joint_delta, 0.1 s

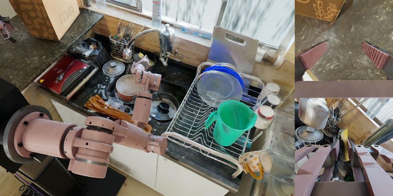R joints -67 78 93 -96 33 58 -41, 640 -195 326, 77 40 -50, 62 -65 43, 17. L joints -128 -57 100 -141 -64 136 -29, 388 451 409, 31 1 -95, -63 -75 -21, 81. Camera -138 -661 1162, 53 29 -79, 48 -88 0

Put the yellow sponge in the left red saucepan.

R443514492406460535539486
